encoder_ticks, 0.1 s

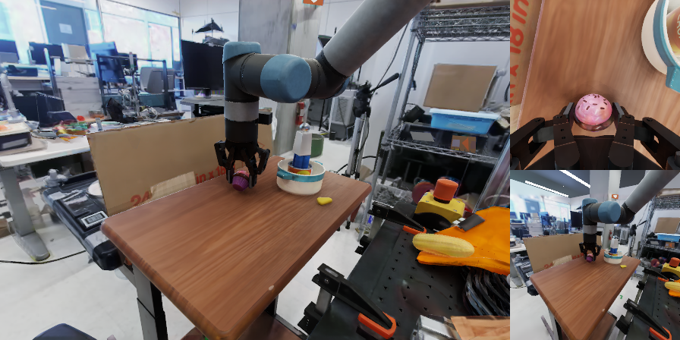R joints -189 -53 98 -137 -94 62, 648 10 27, 2 -8 -100, -95 -32 1, 48. Camera 256 416 282, 60 -70 -38, -74 -67 7
-108,1448,3168,487,978,2749,48

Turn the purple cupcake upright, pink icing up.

-44,1453,3205,371,808,2800,8
